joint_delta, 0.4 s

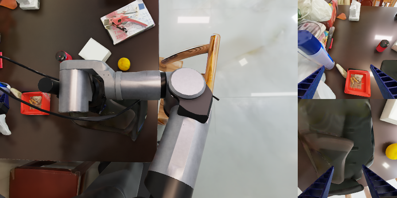R joints -60 -49 56 -113 -66 94 -69, 317 -139 98, 4 3 -100, 79 -62 1, 66. L joints -8 10 7 -138 15 84 93, 436 218 199, 80 -13 -59, -17 -99 -1, 103. Camera 187 -287 816, 9 0 -100, -33 -95 -3

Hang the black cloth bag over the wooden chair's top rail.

R484491546447481507532499
